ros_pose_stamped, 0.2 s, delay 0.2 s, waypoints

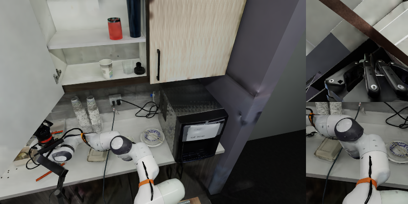R 450 596 603, 11 0 99, 67 -74 -8, 10. Camera -355 110 1235, 78 -16 -60, -21 -98 0
pose: {position: {x: 0.4497, y: 0.5959, z: 0.6027}, orientation: {x: -0.050, y: 0.022, z: -0.931, w: 0.360}}
gripper: {position: 0.0097}

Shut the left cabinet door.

pose: {position: {x: 0.4223, y: 0.5617, z: 0.6185}, orientation: {x: -0.043, y: 0.089, z: -0.925, w: 0.367}}
